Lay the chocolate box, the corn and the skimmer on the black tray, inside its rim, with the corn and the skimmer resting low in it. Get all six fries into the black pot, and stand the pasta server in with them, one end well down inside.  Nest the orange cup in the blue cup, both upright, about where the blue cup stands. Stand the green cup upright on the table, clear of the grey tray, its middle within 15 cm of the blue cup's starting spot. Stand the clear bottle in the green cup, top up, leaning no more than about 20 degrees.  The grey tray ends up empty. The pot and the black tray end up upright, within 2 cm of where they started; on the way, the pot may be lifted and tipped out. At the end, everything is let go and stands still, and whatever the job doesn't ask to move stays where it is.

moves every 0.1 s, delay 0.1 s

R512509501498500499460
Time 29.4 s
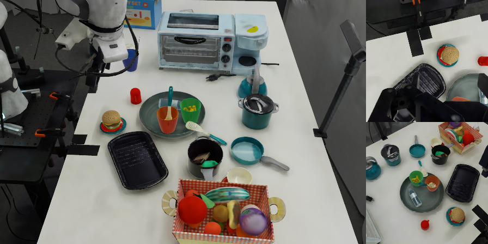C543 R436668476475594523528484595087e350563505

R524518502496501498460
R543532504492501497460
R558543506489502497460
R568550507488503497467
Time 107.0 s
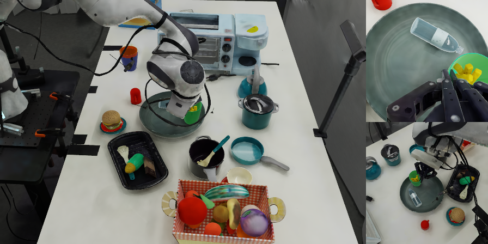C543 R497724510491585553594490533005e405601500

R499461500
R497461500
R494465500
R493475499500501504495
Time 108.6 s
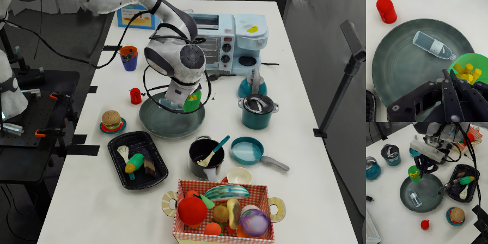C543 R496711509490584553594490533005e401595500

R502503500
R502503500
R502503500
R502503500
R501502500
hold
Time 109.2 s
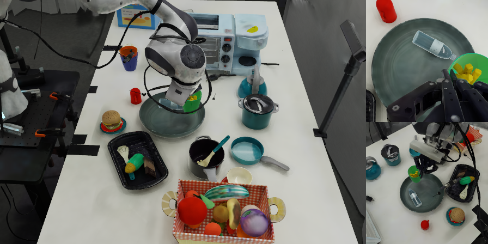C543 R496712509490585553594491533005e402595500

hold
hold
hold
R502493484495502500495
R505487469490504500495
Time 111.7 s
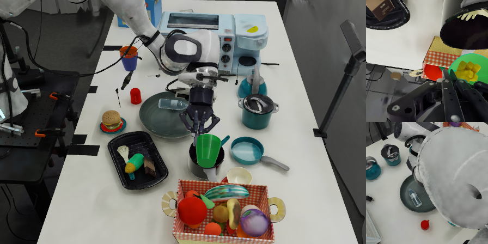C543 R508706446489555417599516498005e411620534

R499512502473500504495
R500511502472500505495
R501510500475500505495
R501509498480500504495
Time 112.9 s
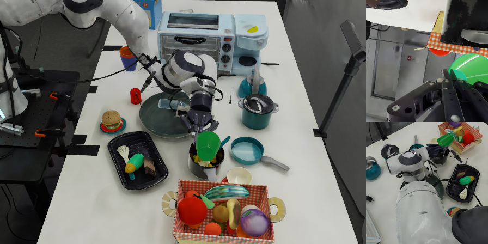C543 R508708449488520403598517491004e412641542

R499506498503500502495
R500504501
R501502503
R501501503
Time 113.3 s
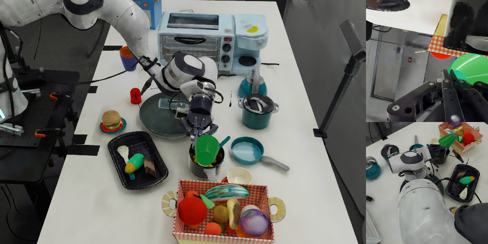C543 R508710448487521403598519491004e413641541

hold
hold
hold
hold
hold
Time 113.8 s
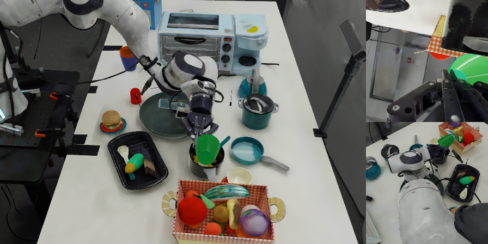C543 R508710448487522403598519492004e413641541

R498500499
R498500499
R498501499
R498501499
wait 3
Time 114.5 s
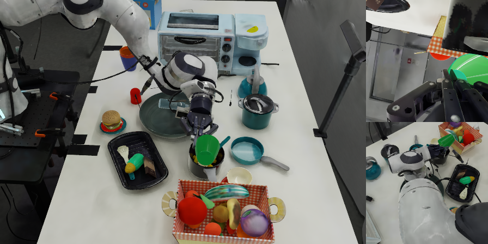C543 R508710448487522403598519492004e413640541

hold
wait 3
R499494498507500499495
R499489495515500498495
R497483491528501497495
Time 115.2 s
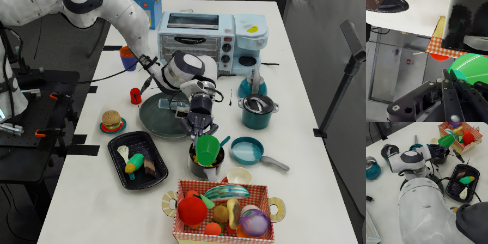C543 R509709447489526404598519494004e413635539

R495479488538502496495
R491480492546501497495
R489481497549500497495
R478486528545492505495
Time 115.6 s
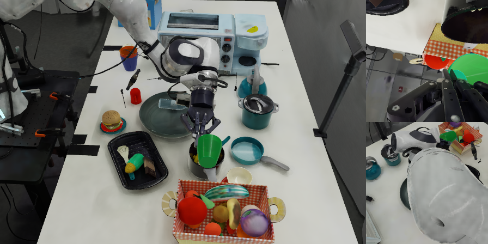C543 R509703443490559420598518501004e410617533

R469491558539483512495
R460498584533476518495
R454503597529473521495
R450508596527472522495
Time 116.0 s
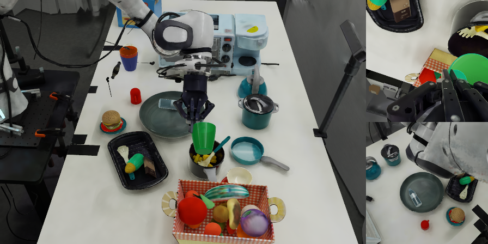C543 R503699462494582442591528530004e401596526

R447510588525473522495
R445512581525474523495
R446513577524474524495
R448514576524474524495
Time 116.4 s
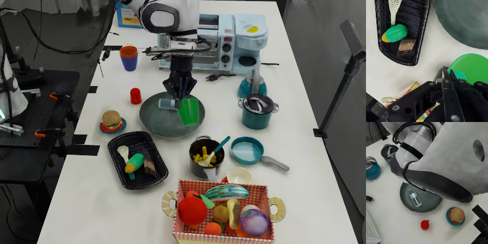C543 R491701491491591460568535564004e392585526

R450515575524474524495
R452516573524475524495
R454516572523475524495
R455517572523475524495
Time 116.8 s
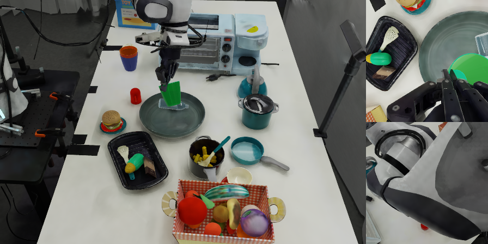C543 R477705517479595476535530589004e388581526

R457517573523475524495
R458519573523475524495
R461521573523475524495
R468526568521478523495
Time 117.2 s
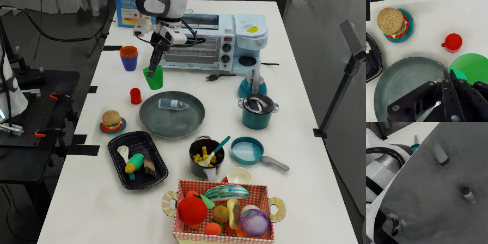C543 R463708543464592487499513599004e388582529

R474532563520480522495
R484540544515486518495
R492546529511492514495
R499547512506498511495
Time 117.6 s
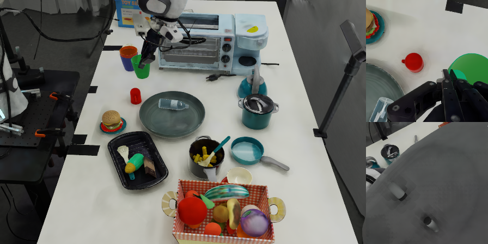C543 R454716561452587491475496597004e393588532

R503545503504502508495
R506534499503505506495
R507524498502506504495
R508516498502506503495
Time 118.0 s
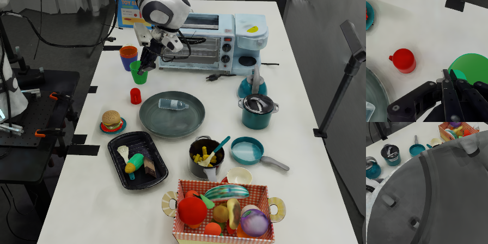C543 R453723561449586491473494596004e397593534

R507512499502506503495
R506511500502506503495
R505512499501506503495
R504512498501505503523
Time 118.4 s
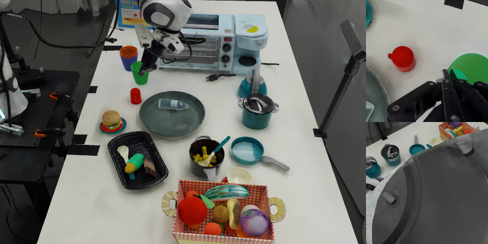C543 R454724562448585494475492597004e398594534

R503509497500503503523
R501505498499501502522
R500500499499500502513
R499497500499500501505
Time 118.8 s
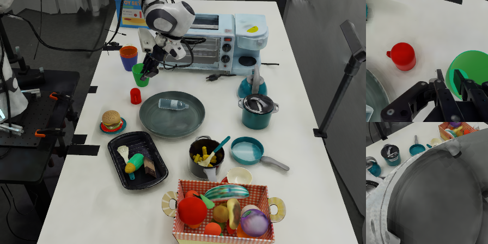C543 R455727561446584496478491597028e400597534

R499496500
R498497500
R498498500
R497499500
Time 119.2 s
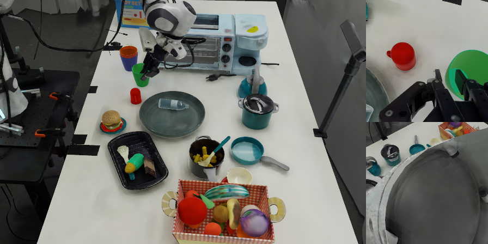C543 R455727561446584495478491597028e401597534

R498499499
R498499499
R498498499
R498498499
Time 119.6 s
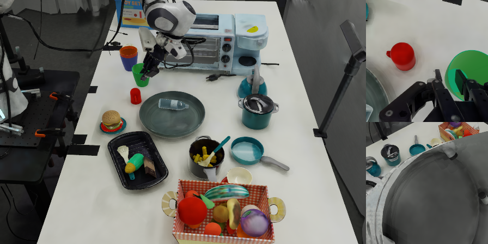C543 R455726561446584495478492597028e400597534

R498498499
R498498499
R498499499
R498499500
R498499500
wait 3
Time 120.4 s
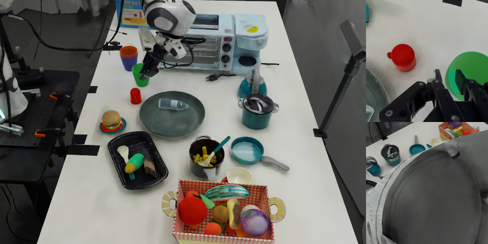C543 R455726561446584495478492597028e400597534

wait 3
R501489500
R501477500
R503461498
R504450495500501499500
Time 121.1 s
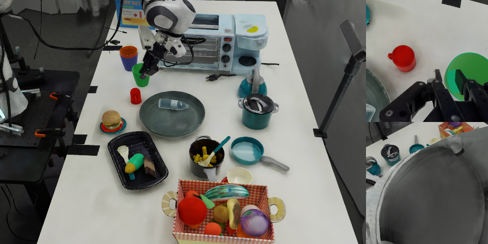C543 R455722561446584495478492597028e399595533

R521462478499507497524
R538479462498512495524
R550499449497516495521
R558513444497518495512
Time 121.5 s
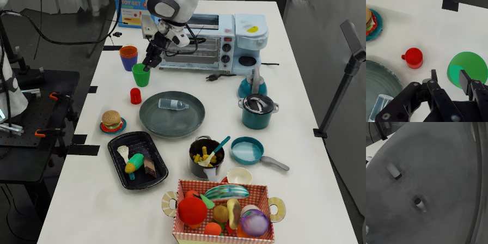C543 R463711553450587498487495599048e397591530

R563523446497518495500
R566530450497518494500
R562536459497516494500
R557539466497514494500
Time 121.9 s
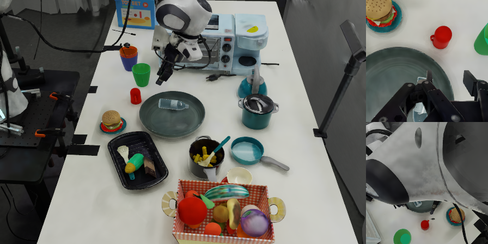C543 R478715536455589504506498600052e402597524

R547535476498511495500
R539530484498508496500
R528522492499504498500
R521515497
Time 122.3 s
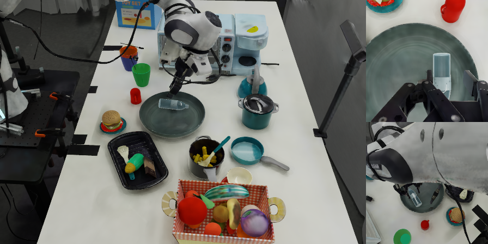C543 R487722529459591507516500599052e408604522

R516510499
R512508499
R510507499
R509507499
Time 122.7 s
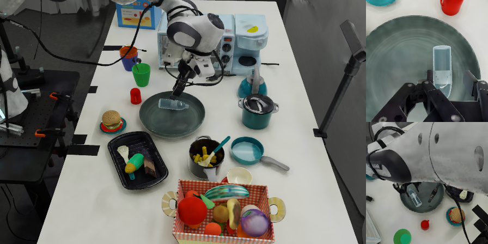C543 R489723529460591507516500599052e409607522

R508507499
R506504499
R504501499
R502499500
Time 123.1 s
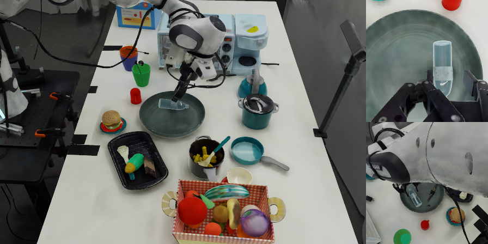C543 R491726529460591507516500599052e410609522

R500497500
R499497501
R498498501
R498499500
